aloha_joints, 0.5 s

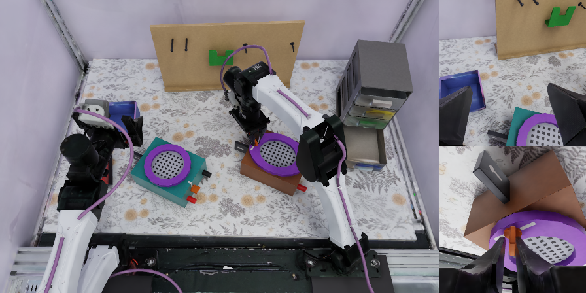R joints 34 132 125 -83 0 4, 341 -71 113, 0 1 -100, 50 -87 -1, 13. L joints -1 40 33 3 10 -3, 306 276 285, 98 -17 -5, -17 -98 6, 88. Camera -173 12 972, 50 2 -87, 1 -100 -2
[-0.014, 0.691, 0.581, 0.057, 0.167, -0.056, 1.00, 0.589, 2.305, 2.176, -1.442, -0.002, 0.071, 0.14]

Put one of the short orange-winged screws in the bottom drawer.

[-0.014, 0.691, 0.581, 0.057, 0.167, -0.056, 1.00, 0.513, 2.222, 2.035, -1.387, -0.005, 0.901, 0.14]
